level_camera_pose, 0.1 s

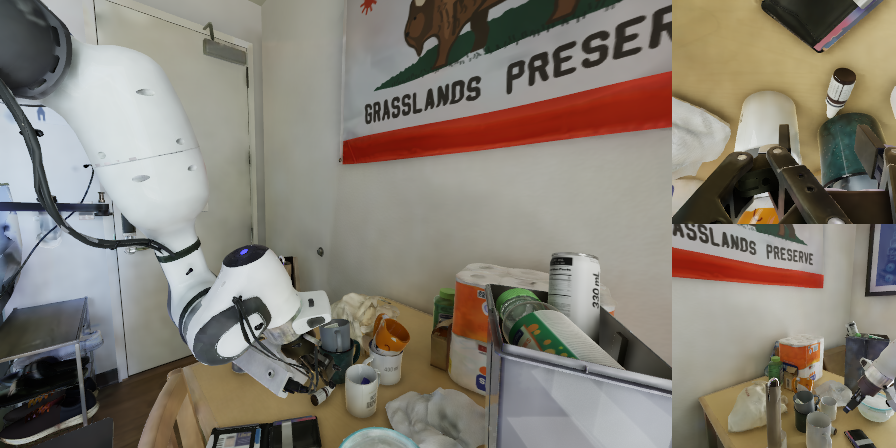R -35 396 548, 31 87 39, -77 -1 64, 50. Camera 517, 0 12 99, 100 -1 0
R491599387531587539423499564050

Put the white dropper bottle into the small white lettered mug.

R487601391533587537426500567050
